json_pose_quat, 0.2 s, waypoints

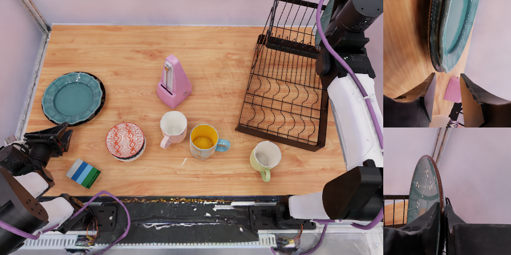R 476 -421 395, 86 -51 6, -50 -80 32, 5. L 274 385 60, 92 0 -39, 39 2 92, 31. Camera -28 -12 819, 37 -2 -93, -1 -100 2
{"right": {"position": [0.476, -0.421, 0.395], "rotation": [0.304, 0.681, -0.070, 0.662], "gripper": 0.005}, "left": {"position": [0.274, 0.385, 0.060], "rotation": [0.395, 0.584, 0.594, 0.387], "gripper": 0.031}}

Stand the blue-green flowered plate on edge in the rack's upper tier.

{"right": {"position": [0.479, -0.415, 0.386], "rotation": [0.303, 0.686, -0.064, 0.658], "gripper": 0.000}, "left": {"gripper": 0.030}}
